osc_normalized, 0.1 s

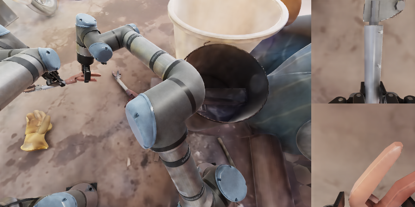R 605 286 142, -10 37 -92, -97 -25 1, 82. L 565 399 149, 4 -17 -98, 97 25 0, 22. Camera 77 0 752, 45 -12 -88, -15 -99 6

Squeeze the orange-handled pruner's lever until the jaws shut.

[-0.023, 0.057, 0.002, 0.001, 0.003, 0.008, -1.00, 0.000, 0.000, 0.000, 0.004, 0.000, -0.001, 1.00]
